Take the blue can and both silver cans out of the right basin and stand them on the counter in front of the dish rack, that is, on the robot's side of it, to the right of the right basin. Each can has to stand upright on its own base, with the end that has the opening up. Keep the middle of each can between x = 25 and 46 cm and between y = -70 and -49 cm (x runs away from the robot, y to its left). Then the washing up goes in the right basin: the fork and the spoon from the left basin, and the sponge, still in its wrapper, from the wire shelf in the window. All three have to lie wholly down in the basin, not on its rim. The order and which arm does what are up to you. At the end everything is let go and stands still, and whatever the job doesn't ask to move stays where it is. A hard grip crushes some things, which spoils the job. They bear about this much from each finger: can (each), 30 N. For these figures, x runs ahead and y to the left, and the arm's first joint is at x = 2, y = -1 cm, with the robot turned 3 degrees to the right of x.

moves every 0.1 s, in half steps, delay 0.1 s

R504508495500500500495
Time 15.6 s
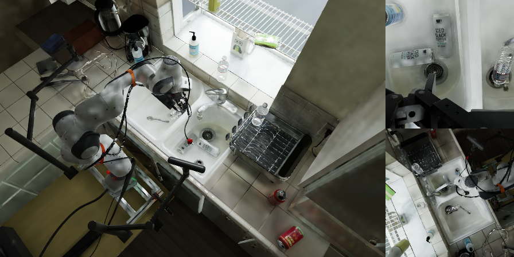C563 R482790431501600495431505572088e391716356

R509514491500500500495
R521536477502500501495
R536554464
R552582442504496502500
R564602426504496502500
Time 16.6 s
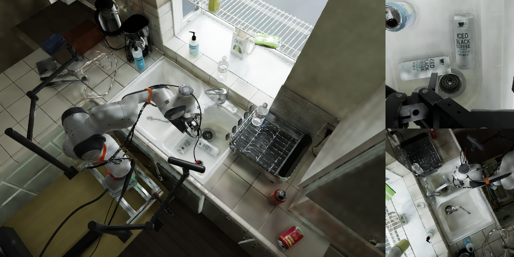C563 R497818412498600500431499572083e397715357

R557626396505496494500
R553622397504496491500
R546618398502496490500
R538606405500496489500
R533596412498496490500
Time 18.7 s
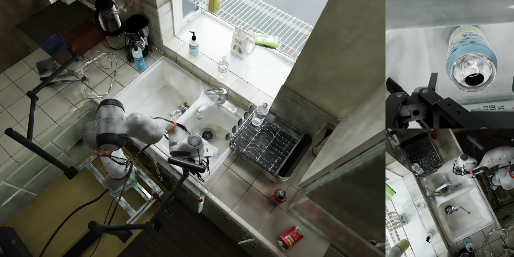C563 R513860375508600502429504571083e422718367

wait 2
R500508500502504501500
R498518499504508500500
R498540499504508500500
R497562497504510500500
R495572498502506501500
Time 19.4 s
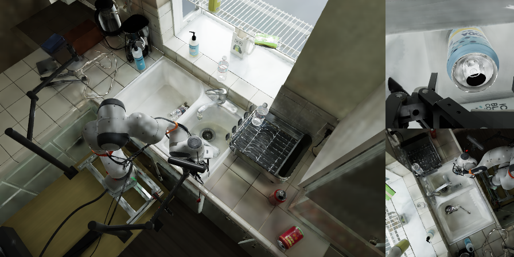C563 R513862375508600505432502573083e424719368

R496576500
R497560503
R500542504
R504522506
R506508507
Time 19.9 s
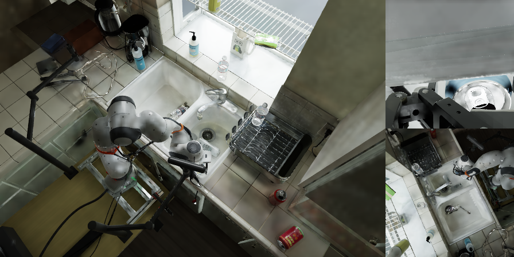C563 R512874374508600505434502575083e432722374

R506500507
R503498508
R501498507
R499500506
R498500504
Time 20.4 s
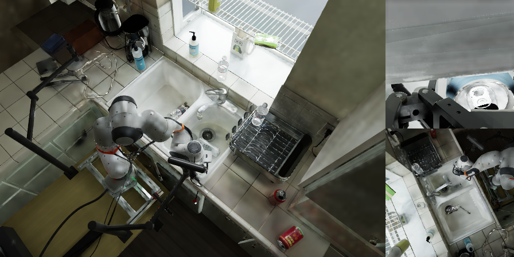C563 R513874375508600505433502575083e433723375

hold
hold
hold
R499498502500500500484
R499498502500500500484
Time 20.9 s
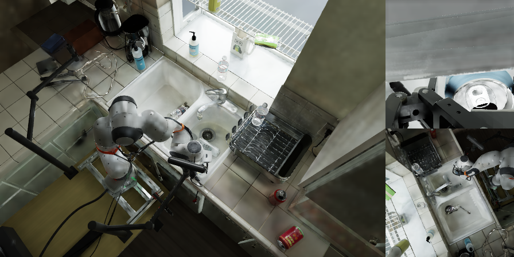C563 R513874375508600505433502575083e433723375

R499498502500500500484
hold
R499490502
R497482501
R497458503
R495434502
R491396511504500502500
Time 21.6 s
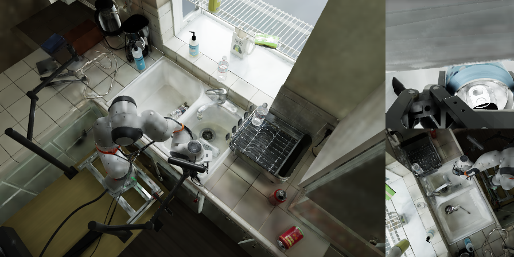C563 R514873375509600504433503574067e432722374

R486368522507500503500
R485362533512500503500
R485366539512500503500
R483400532510498502500
R485432524505500502500
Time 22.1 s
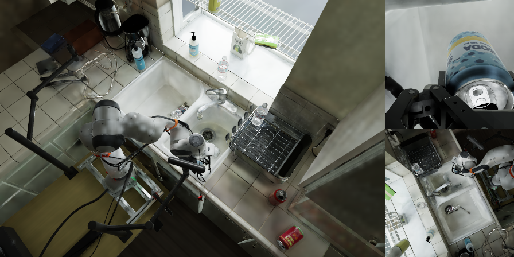C563 R515853379508599510431499572067e418717365

R485466513
R487486505
R489496500
R489496500496502505500
R490496498496502505500
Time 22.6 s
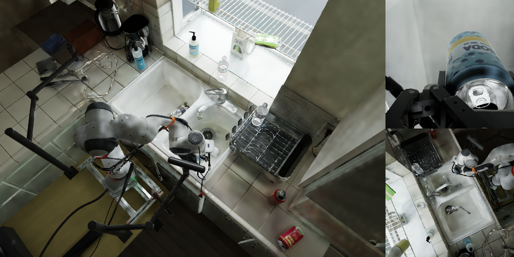C563 R514847382508599513430497571067e412716362

R490496498
R494494499
R496494498
R498494499
R498494499
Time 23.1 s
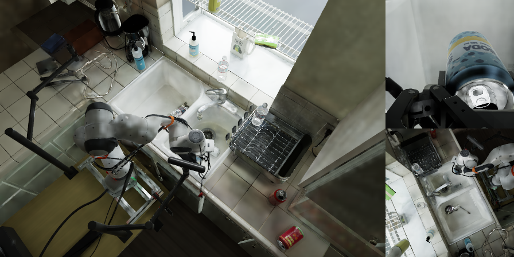C563 R513847382506599510431497572067e412716361

R498496499
hold
hold
hold
hold
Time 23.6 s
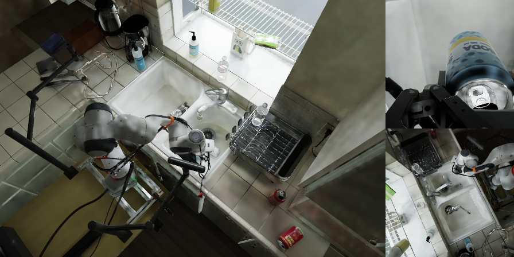C563 R513846382506599511431496572067e411716361

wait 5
R504494502
R509484504
R524458506503498503500
R539432506
R559396500506498505500
R572372495506496505500
R582366482508496506500
R589370472509496504500
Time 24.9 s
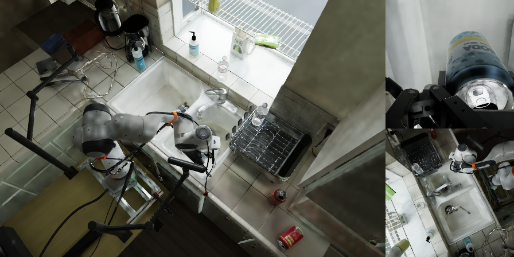C563 R518834382503599512431494572067e410716360

R594396461508494501500
R599422455508494501500
R617460440502494501500
R636490427
R653514413494496499500
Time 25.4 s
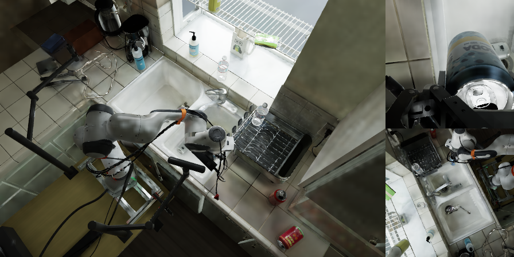C563 R533810371503599516431491572067e414717360

R665530401492494499500
R666530394490494498500
R664524394491492496500
R653514398494490495500
R644506404495490496500
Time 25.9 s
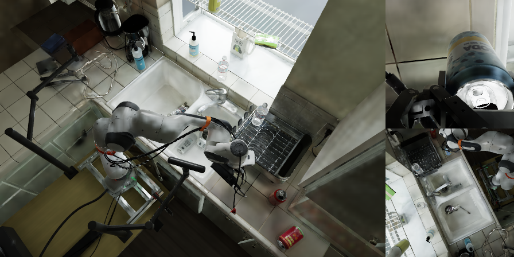C563 R556810350506599511431497573067e435723367

R630508416497488497500
R621514425500488496500
R609536443502488496500
R597556454502488496500
R579578470503488497500
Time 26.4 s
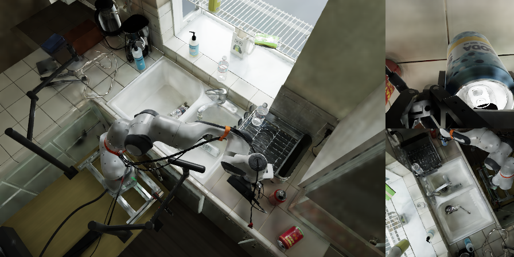C563 R573808333509599507430501572067e452734366

R565590483503488497500
R550590496505490498500
R543582502503490497500
R539566506504490495500
R536554507505492494500
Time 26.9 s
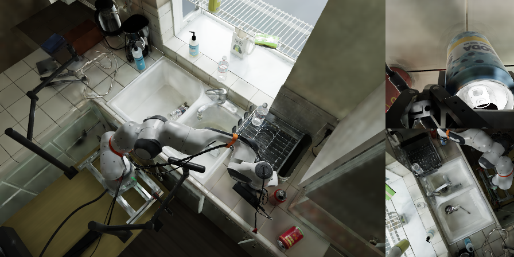C563 R579818328507600506429501571067e460742364

R533542508507492494500
R532536508507492494500
R530534507507492494500
R530532507507492494500
R529532509505492494500
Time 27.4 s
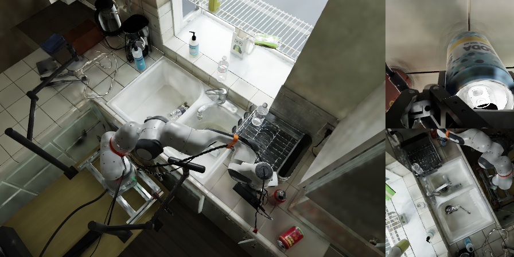C563 R580820328508599507429501570067e461743364

R526530505504494495500
R519522502
R513512501
R506500501
R502494501
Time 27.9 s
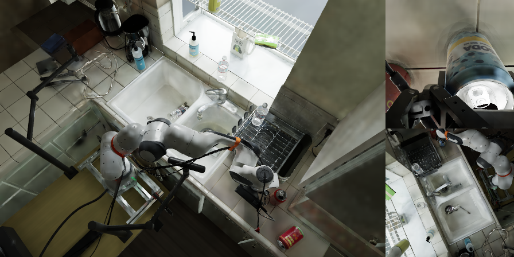C563 R583825329509599509427500568067e464746363

R497494503
R495496502
R493498501
R493498501
R493498501
R493498501
R493498501
R495498502
R495498502500500500517
R493496501500500500517
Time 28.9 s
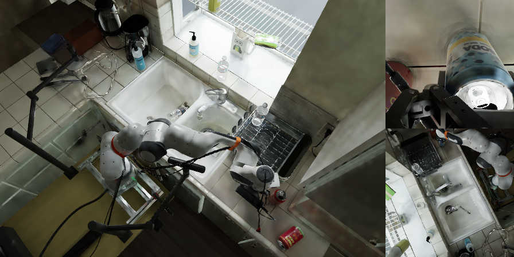C563 R584824329510599509427501568067e464746363

R493488501500500500516
R493482501
R489462500
R485442500
R478418501
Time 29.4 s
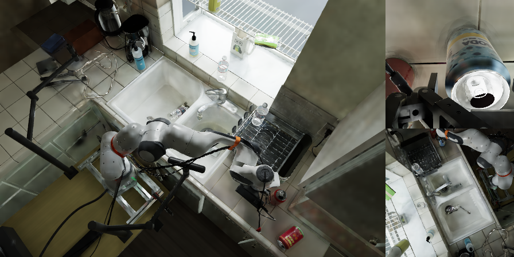C563 R584821329511599510427502568083e463745363

R471400500500500504500
R464406508
R459420514498500505500
R451456531497500507500
R443486549499500508500
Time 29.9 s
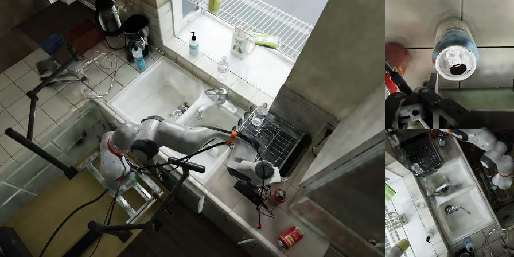C563 R579806331511598514425499567083e458739362

R431526572500502509500
R419552588502502510500
R407570605504502511500
R396580615505500509500
R383574623507500510500
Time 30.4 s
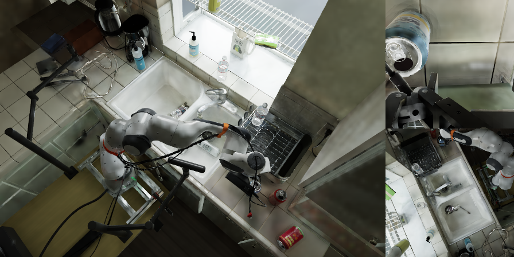C563 R569808345506598518424493564083e449732366

R374566625508500510500
R366558622508500510500
R365554615508502510500
R367564605507504508500
R371576598506504505500
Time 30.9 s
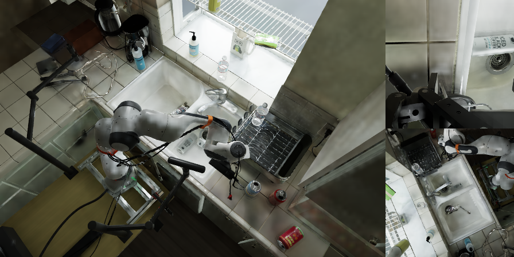C563 R546823373496596528423479560083e434723369

R373590592506506505500
R376598591506508505500
R378598590506508505500
R381594589505510504500
R383586590502510505500
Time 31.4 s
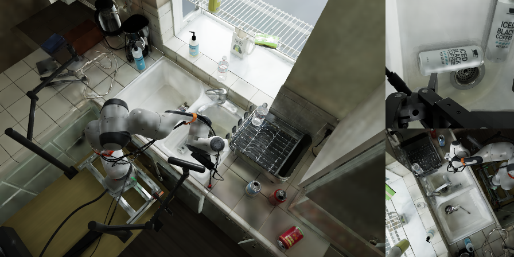C563 R521842392490594533424471558083e425719368

R384578588498510505500
R397572583495510506500
R409570575496510505500
R434570560497510503500
R454572545495510502500
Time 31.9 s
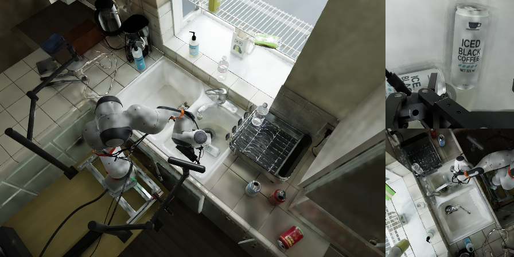C563 R499859409485593533426467559083e422718372

R479572528496508500500
R496572518496506500500
R509560509496504498500
R516550503
R522532501
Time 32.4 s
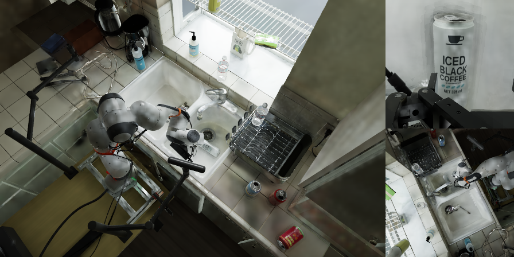C563 R491869415484593533429466562083e426720377

R525518503
R526510505
R526506505
R522508505
R514510502
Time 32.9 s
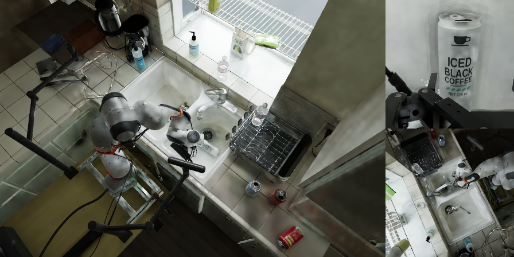C563 R492871415486593533429467562083e428721378

R506508501
R503506499
hold
hold
R498496499
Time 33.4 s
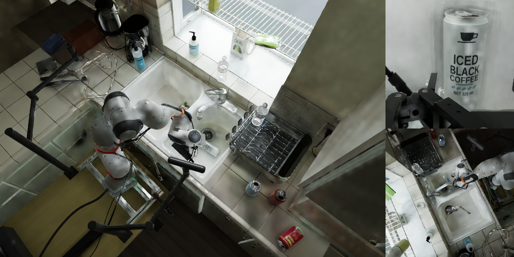C563 R494873415486594532429468563083e430722380

R498496499
R498496499
R498496499
R498496499
R498496499
R498496499
R497502501500500500492
R497510503500500500492
R494534508499500502493
R491556511
R491580511
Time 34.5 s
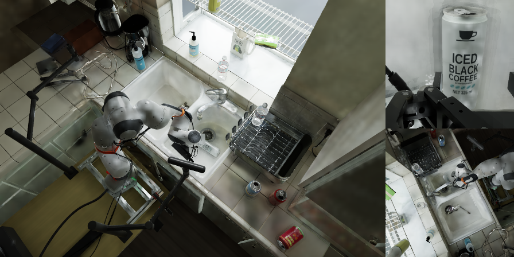C563 R494874416486593534429467563075e431723381

R491594511
R496590509
R502582510
R506562507
R508544506
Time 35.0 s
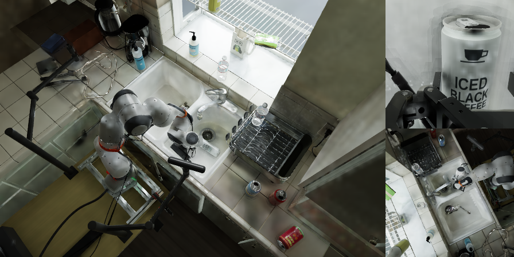C563 R491887418486594532429468563076e438728387

R507526503
R507516503
R505510502
R504508500
R504508500
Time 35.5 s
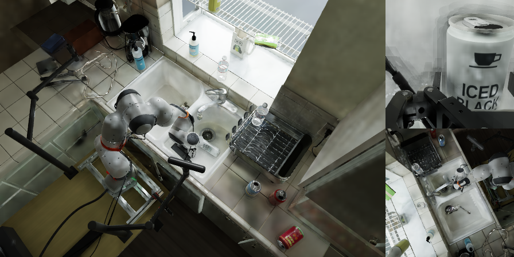C563 R491890419485594532429468563076e441731390

R503508499
R503508499
R503508499
R502508501
R500504500
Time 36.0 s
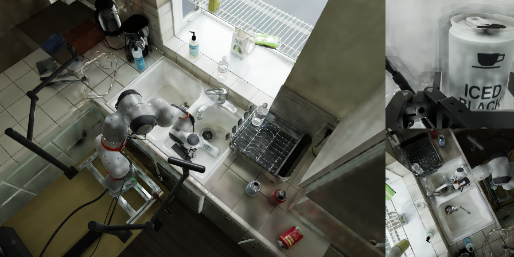C563 R492891419485594532429467563076e442731389

hold
hold
hold
hold
R500498500502500501483
R500498500502500501483
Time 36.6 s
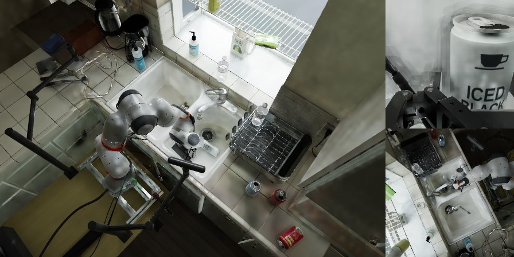C563 R492891419485594532429467563075e443732390

R500498500502500501483
hold
R499490502
R499484502
R499466502
R500446500
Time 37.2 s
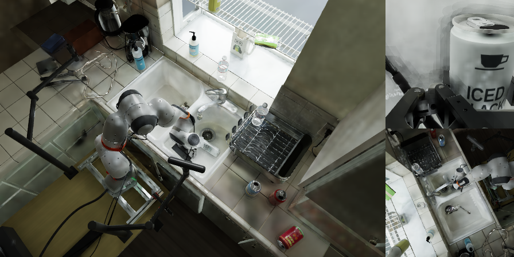C563 R492891419485594532429467563059e442731389

R506416496498498499500
R510392492496496500500
R519380482492490499500
R526378477489486495500
R540394465482480492500
